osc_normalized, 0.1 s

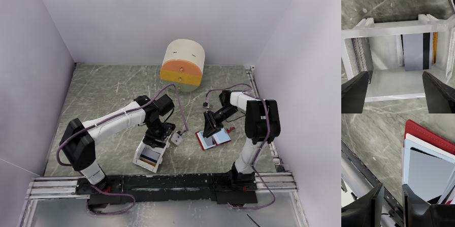R 228 -191 55, -24 66 -71, 23 -67 -70, 24. L 166 47 130, -23 -32 -92, -88 47 5, 61. Camera -175 35 938, 51 -5 -86, -3 -100 4

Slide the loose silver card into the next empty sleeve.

[0.009, -0.024, 0.045, 0.008, 0.002, 0.004, 0.47, -0.003, 0.003, -0.094, 0.005, -0.004, -0.003, -0.35]
